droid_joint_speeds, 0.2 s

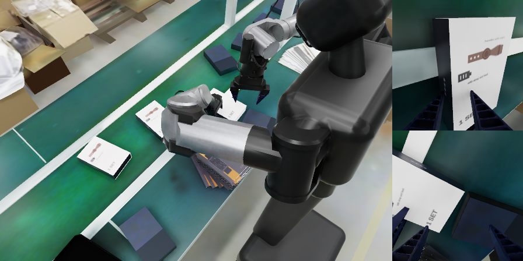R joints -59 -58 58 -119 -72 86 37, 294 -150 100, 1 2 -100, -83 -55 -2, 85. L joints -83 34 -99 -76 -62 -27 -133, 376 -74 35, 4 -58 -81, 5 -81 58, 38. Camera -26 560 977, 36 -44 -82, -77 -64 0

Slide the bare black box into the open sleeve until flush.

[-0.07, 0.05, 0.07, -0.22, 0.04, 0.15, -0.01, 0.18, -0.01, 0.01, 0.00, -0.01, 0.00, 0.00, -0.01, 0.64]
